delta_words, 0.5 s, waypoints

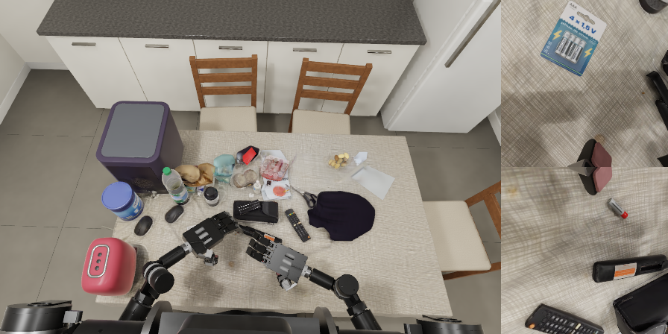R 110 1312 212, -71 63 -31, -25 19 95, 113, tips -36 86 166, 54 205 223, 49 232 198, 53 250 165. L -142 1271 270, 79 50 -35, -6 -51 -86, 115, tips -32 -93 163, 49 -213 208, 46 -239 182, 45 -258 151. Camera 1371, 0 88 47, 100 0 0

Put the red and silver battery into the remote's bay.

R left 30 down 14 near 2 tipaway 9 cw 4 tipleft 2 close 1t500500500i499500500m500500500 L right 0 tipaway 0 close 1i501500500m501500500
